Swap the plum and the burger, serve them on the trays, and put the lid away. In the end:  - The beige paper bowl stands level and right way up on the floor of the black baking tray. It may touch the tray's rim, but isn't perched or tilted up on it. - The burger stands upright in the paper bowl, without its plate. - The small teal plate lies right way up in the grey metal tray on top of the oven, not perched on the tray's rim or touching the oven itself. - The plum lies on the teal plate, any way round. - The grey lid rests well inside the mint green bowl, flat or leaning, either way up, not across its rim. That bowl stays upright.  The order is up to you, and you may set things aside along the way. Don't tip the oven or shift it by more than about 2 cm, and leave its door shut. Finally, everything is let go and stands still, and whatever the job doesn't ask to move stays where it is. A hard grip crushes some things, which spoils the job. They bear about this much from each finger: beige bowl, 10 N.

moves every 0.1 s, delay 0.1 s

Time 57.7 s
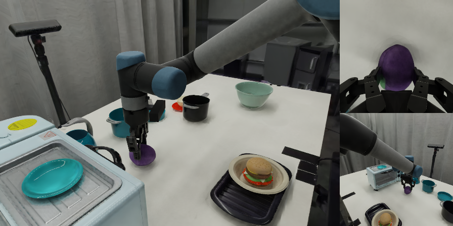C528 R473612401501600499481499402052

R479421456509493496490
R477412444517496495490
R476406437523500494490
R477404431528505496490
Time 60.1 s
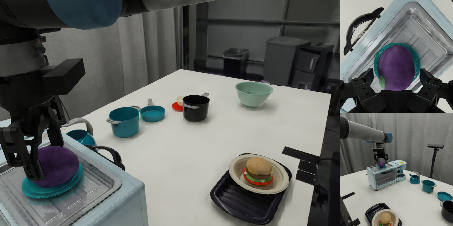C528 R445565330500600500505500400080

R500498499
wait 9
R500492500
R500484500
R500469500
R500455500
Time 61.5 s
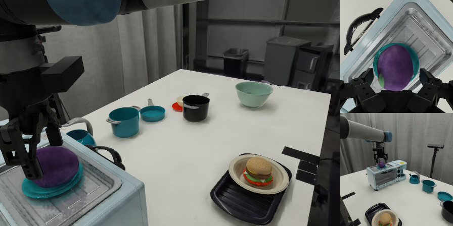C528 R445563330500600500505500400080

R500448500
R500445500
R501453500
R501461500
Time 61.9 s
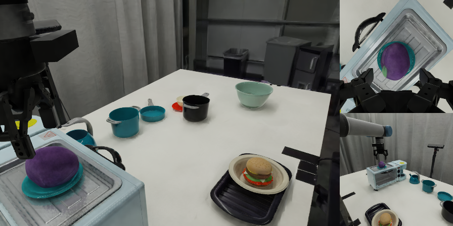C528 R445551330500600500505500400080

R501473500
R501483500
R501490500
R501494500
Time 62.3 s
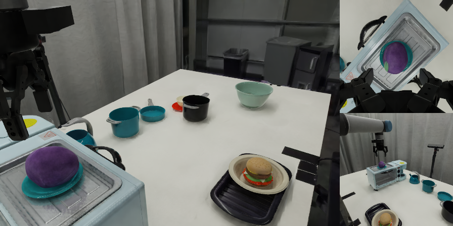C528 R445546330500600500505500400080

R500496500
R500496500
R500497500
R500498500
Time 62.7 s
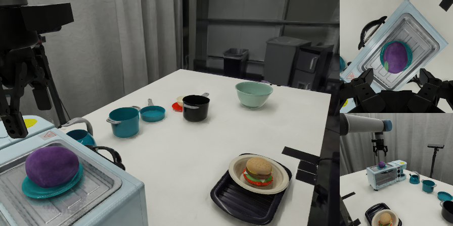C528 R445545330500600500505500400080

hold
hold
hold
hold
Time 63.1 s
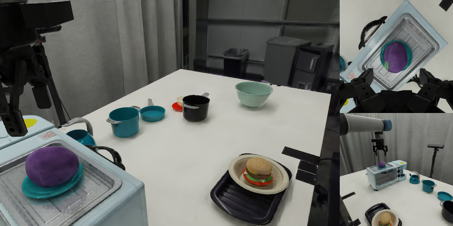C528 R445544330500600500505500400080

hold
hold
hold
hold
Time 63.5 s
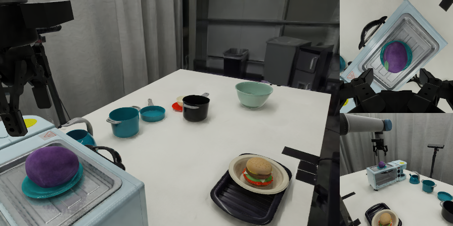C528 R445544330500600500505500400080

hold
hold
hold
hold
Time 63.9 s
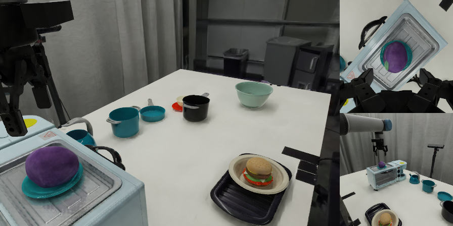C528 R445544330500600500505500400080

hold
hold
hold
hold
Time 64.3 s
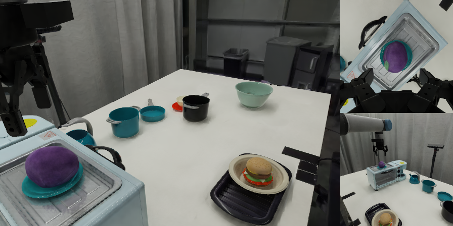C528 R445544330500600500505500400080

done
